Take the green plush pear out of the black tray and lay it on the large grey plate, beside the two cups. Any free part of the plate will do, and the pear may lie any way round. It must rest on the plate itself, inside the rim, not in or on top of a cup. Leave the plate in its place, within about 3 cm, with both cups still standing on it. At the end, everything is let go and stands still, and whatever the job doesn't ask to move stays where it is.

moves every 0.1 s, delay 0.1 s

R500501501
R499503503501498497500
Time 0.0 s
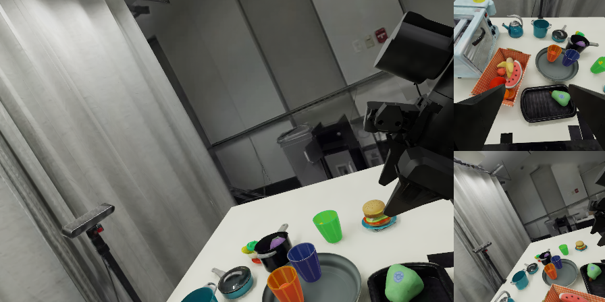C509 R535557348434567534545500589086

R497507506502496495500
R496510510504494492500
R495514513504492490500
R494517516505490488500
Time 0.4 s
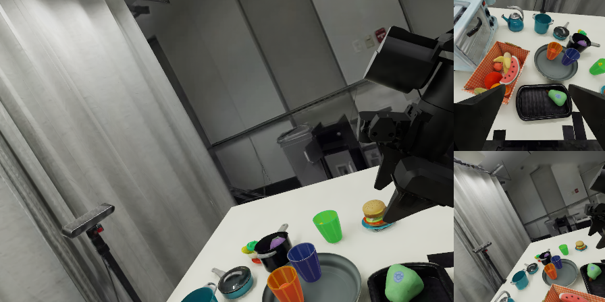C509 R534560351438571532539493592086

R494521518504488487500
R495524520504486486500
R496527522503484485500
R498528524503483485500
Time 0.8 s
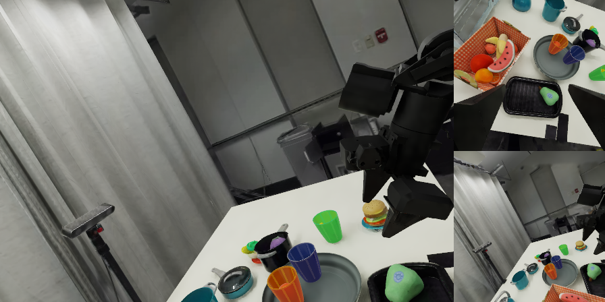C509 R533570360448582524517482597086

R500530525502482486500
R501532526500482487500
R502534526498481488500
R504534525498480489500
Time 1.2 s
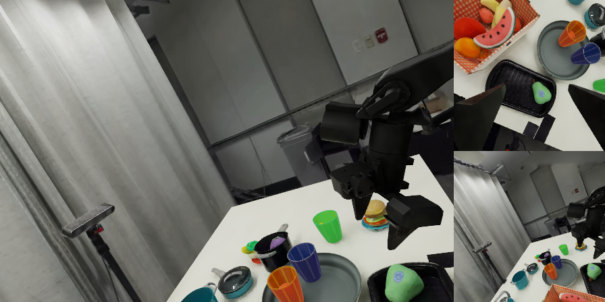C509 R534583371460591512488482598086

R507535524497480491500
R508535523496481493500
R509533521495482495500
R510532519495482496500
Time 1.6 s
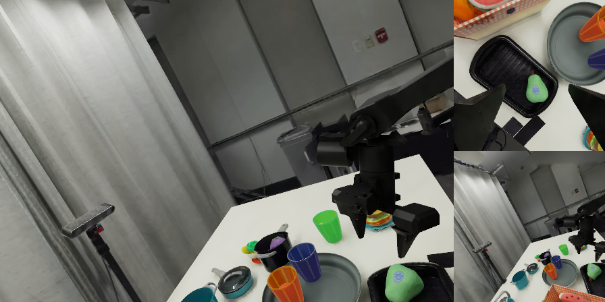C509 R537596379468595498464490593086

R510530517495484498500
R510528515495486499500
R510524513495487500500
R509520510496489500500
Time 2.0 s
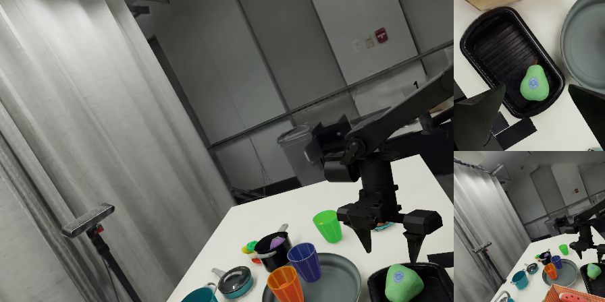C509 R542609386473595483443499582086

R507516508497491501500
R505512506498494501500
R503507504499496501500
R501502502
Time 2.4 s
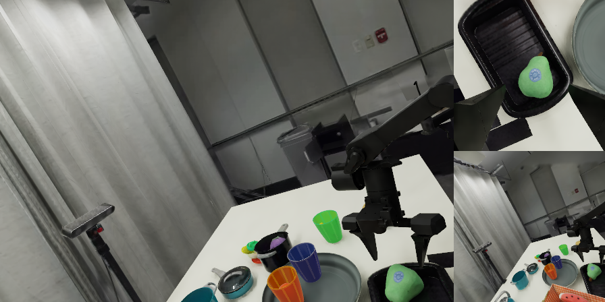C509 R545614388473594477435501576086

hold
hold
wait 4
R499505500499501500500
R498511500
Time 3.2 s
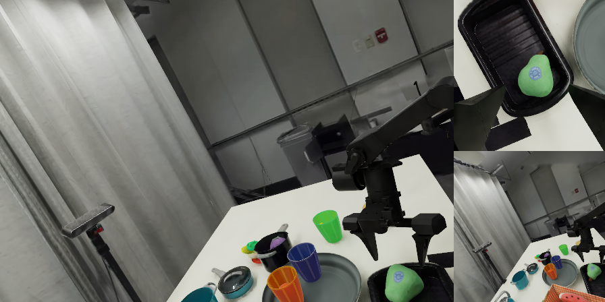C509 R545614388473593477435501576086

R499513499499501500500
R499511498
R499509498
R499509498
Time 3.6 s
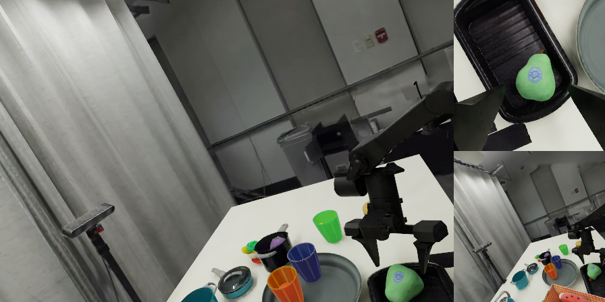C509 R544619388473593476436501577086

R499509498500501500500
R499509499
R499508498
R499506499
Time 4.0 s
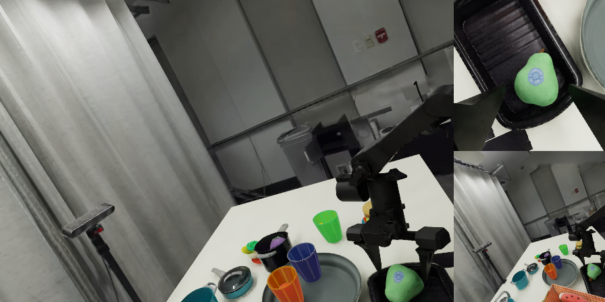C509 R543622388472593477437500578086

R500505498
R500504499
R499505499
R499505499
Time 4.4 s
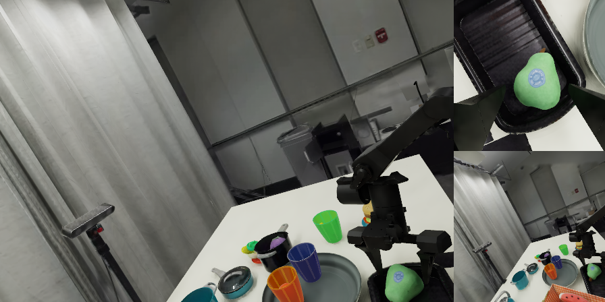C509 R543623387472593477437500577086

R500506498
R500506498
R499505498
R499505499
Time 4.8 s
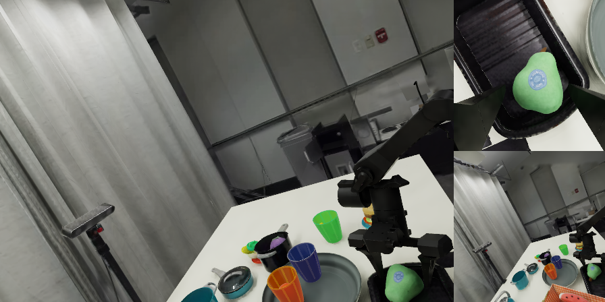C509 R543625387472593477437500577086

R499505499
R500506498
R500506498
R500505499499499500460
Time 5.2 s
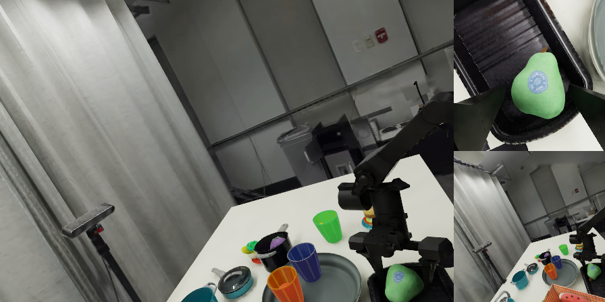C509 R543627387472593477437500577086

R500504499499499500460
R500502500500499500468
R500501499500500500487
R501501499500500500489
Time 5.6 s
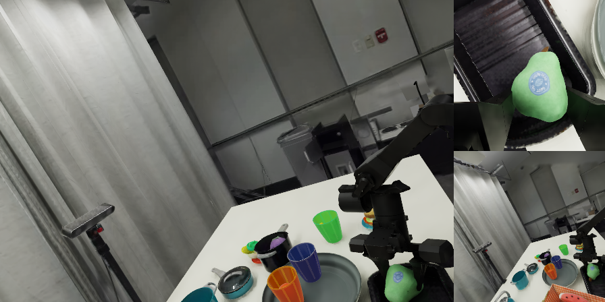C509 R542628387472593476436501577051

R501501499500500499489
R501501499500500499489
hold
hold
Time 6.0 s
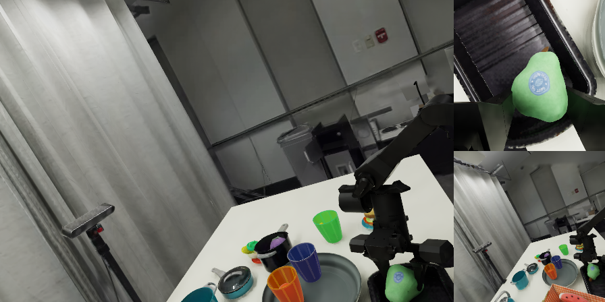C509 R543628387473593476436501577051

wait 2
R500494500
R500488501
R499484501
R499484500
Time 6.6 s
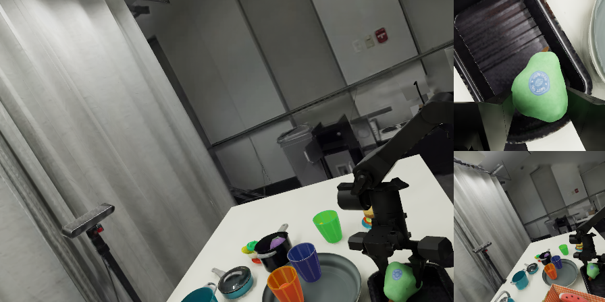C509 R543625387473593476436501577051

R500484500
R500487501
R496488502500503501490
R493488504500506501490
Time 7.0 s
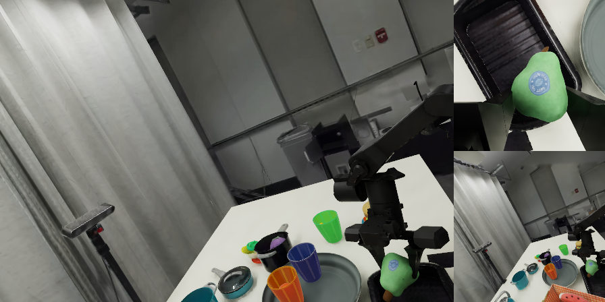C509 R542619387473593476437501578051

R492486505500508500490
R492486504500508500490
R492486503500508500490
R495492502500505500490
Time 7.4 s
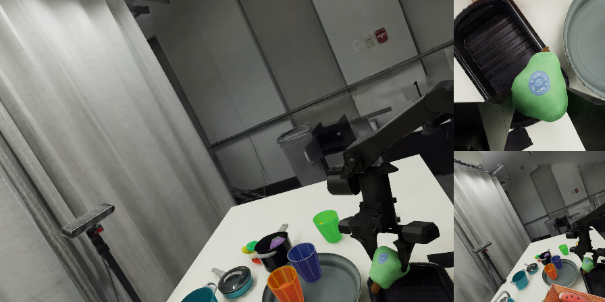C509 R539614388470593479446502584051

R499497501
hold
hold
hold
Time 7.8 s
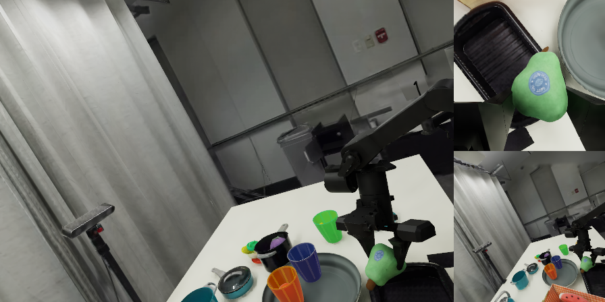C509 R539614388470593480448502585051

hold
R499500502501501500490
R496500503501504500490
R493500505500508499490
R489500507500511498490
R486500509501514497490
R484501510502518497490
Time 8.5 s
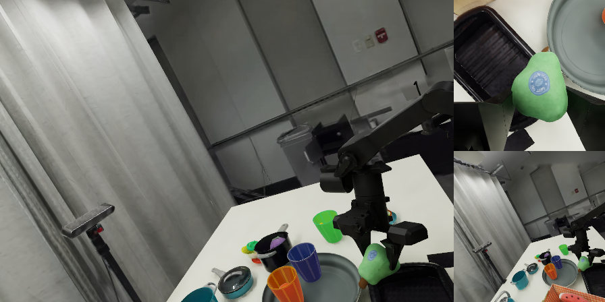C509 R536614391470594484458502591051

R481501512502520498490
R479500513501522498490
R478499513501523499490
R478499512501524500490
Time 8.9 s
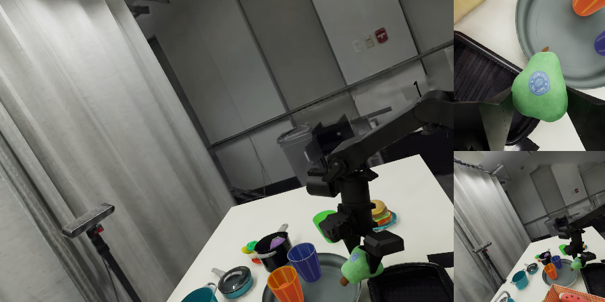C509 R528614395471596496489500599051

R477498511501524501490
R478498511501523502490
R479497509501521503490
R480497508501520503490
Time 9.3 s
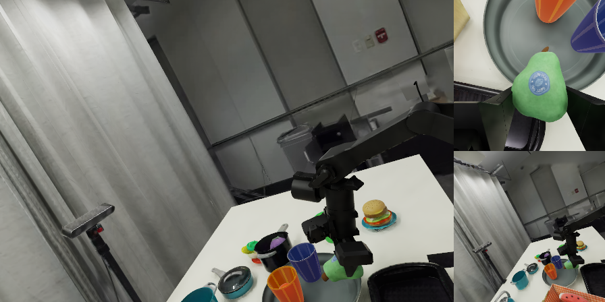C509 R519613399470595508521499598051

R483497507501518503490
R485497505501514504490
R489498504500510503490
R494499502500506502490
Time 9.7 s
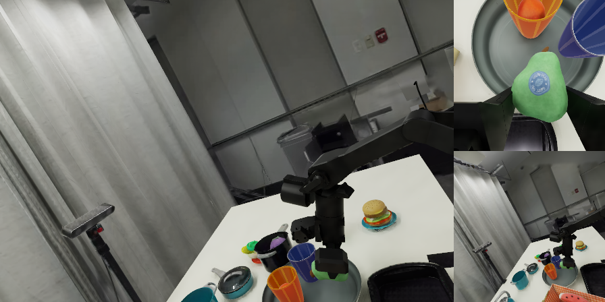C509 R513613401469594515539499592051

R498499501
hold
hold
hold
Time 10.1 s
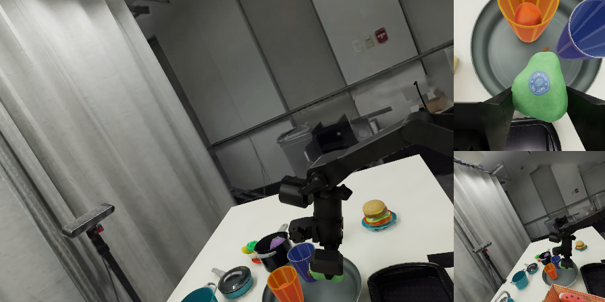C509 R512613401468594516543499590051

hold
R498504502500501500490
R497510503500502500490
R496511503
R497510503500502500490
R498509501
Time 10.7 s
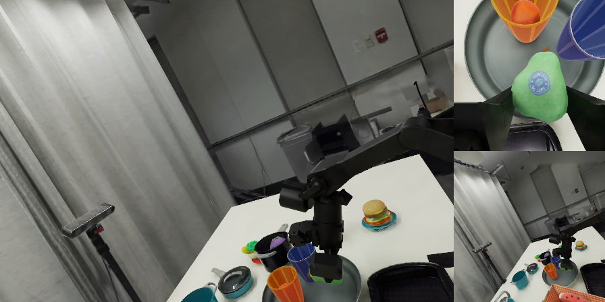C509 R511617402469594517544499590051

R499508501500502500490
R499508500
R499508501
R499507500500501500490
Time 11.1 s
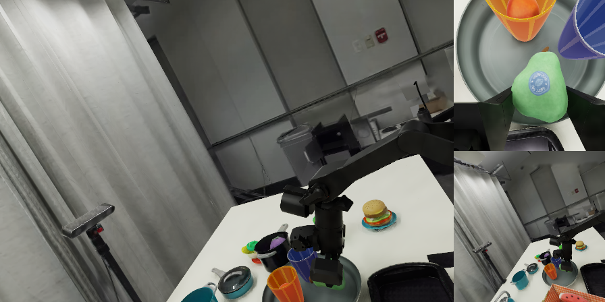C509 R511619402469594517546499589051

R500506500
R500505500
R500504501
R500504501
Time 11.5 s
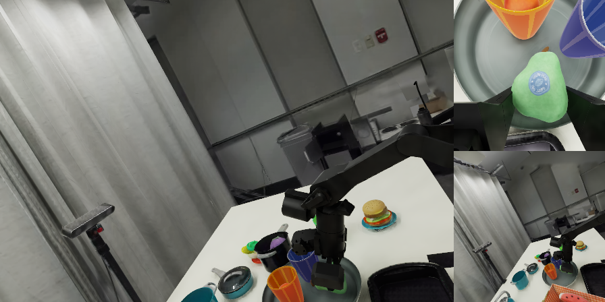C509 R510621403469593518547499588051

R500505500
R500505500
R500506500
R500506499
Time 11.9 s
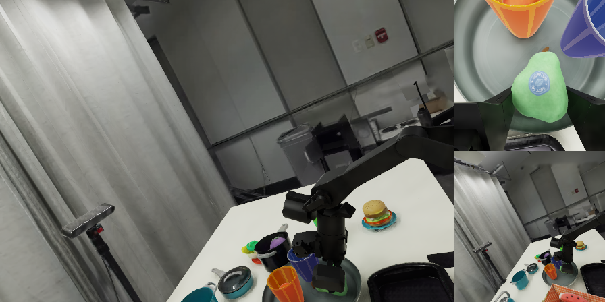C509 R510623403469593518547499588051

R500505500
R500505500
R500505500
R500506500
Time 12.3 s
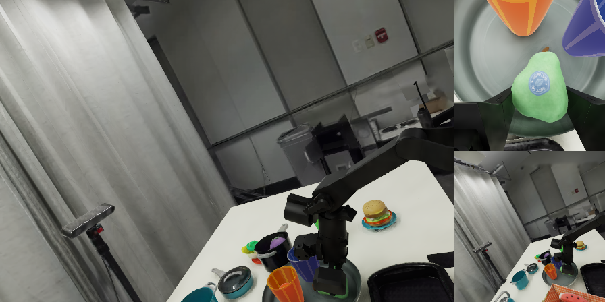C509 R510625403469593518547499588051

R500503500
hold
hold
hold
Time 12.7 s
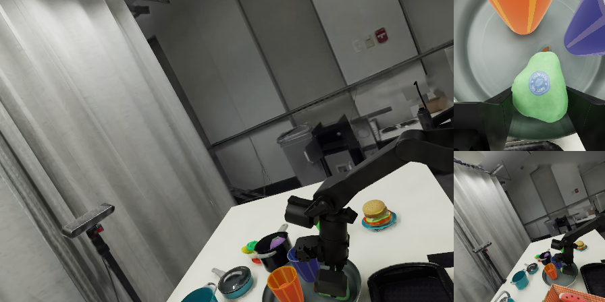C509 R510626402469594518547499588051

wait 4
R500500500500501500531
R500500500500501500531
R501499500500500500523
R500498501
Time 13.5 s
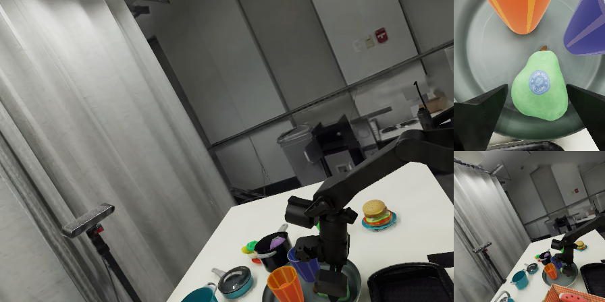C509 R510626403469594518548499588083

R500493500500500500504
R502487499500500500507
R503486498500500499505
R502484499
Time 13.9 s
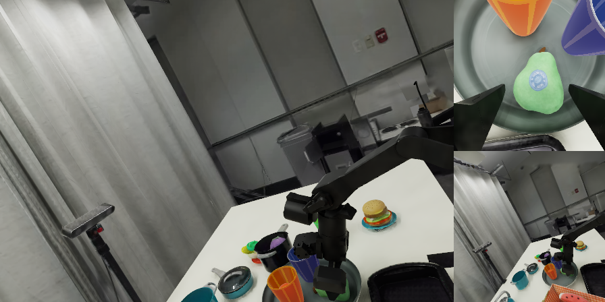C509 R511622402470594518547499588087

R502485499
R503485499
R503485499
R502485499
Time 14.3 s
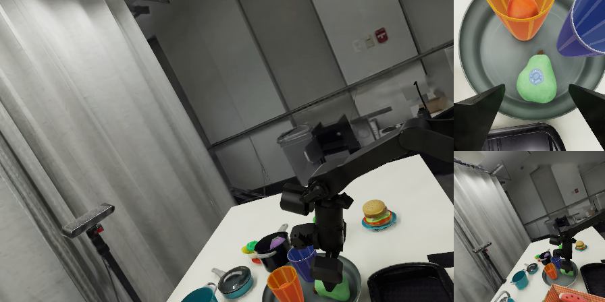C509 R512616402470594518547498588087

R502486498
R502485498
R502489499
R501495500
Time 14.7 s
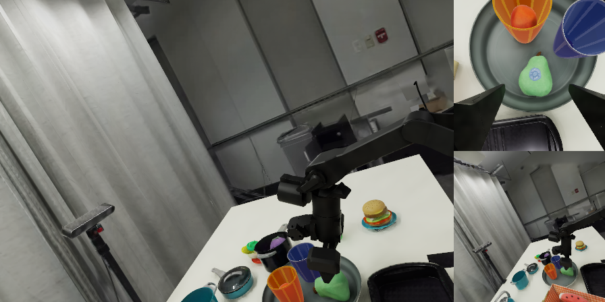C509 R512610401470594518547498588087

hold
hold
hold
hold
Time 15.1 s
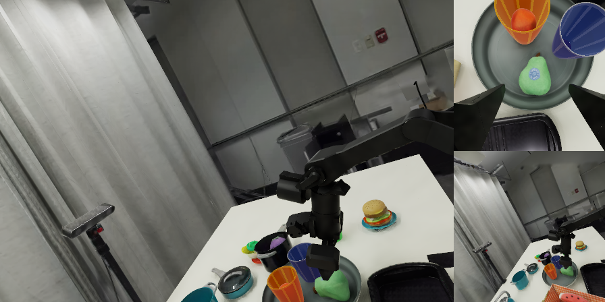C509 R512610401470594518547498588087

hold
hold
hold
hold
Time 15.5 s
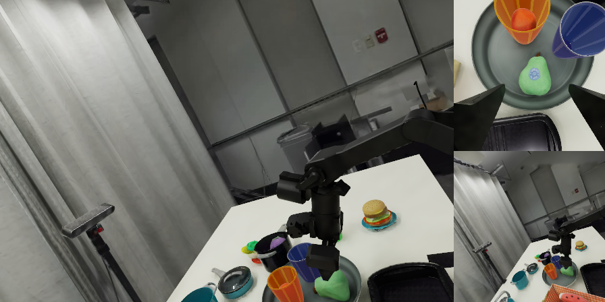C509 R512610401470594518547498588087

hold
hold
hold
hold
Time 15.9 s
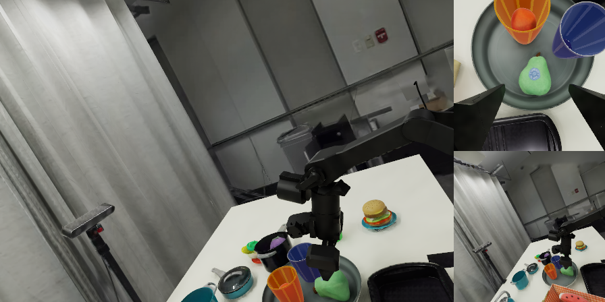C509 R512610401470594518547498588087

hold
hold
hold
hold
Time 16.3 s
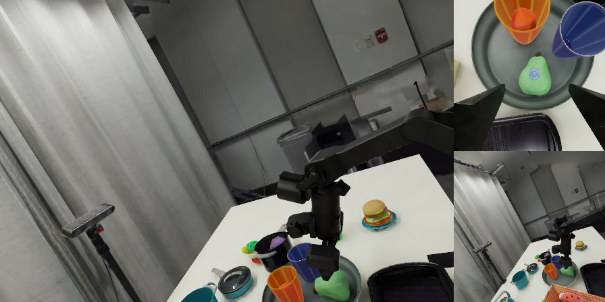C509 R512610401470594518547498588087

done
